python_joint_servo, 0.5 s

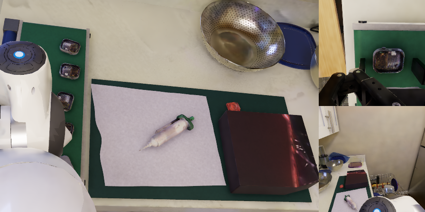R joints 66 0 25 -137 -2 138 99, 495 10 62, 0 0 -100, 100 -9 0, 71. Camera 145 -9 859, 49 -30 -82, -16 -96 25
arm.servo_j([1.148, 0.005, 0.442, -2.393, -0.039, 2.410, 1.727])
arm.gripper.move(0.071)

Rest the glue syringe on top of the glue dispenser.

arm.servo_j([1.049, 0.066, 0.315, -2.258, -0.055, 2.339, 1.302])
arm.gripper.move(0.088)
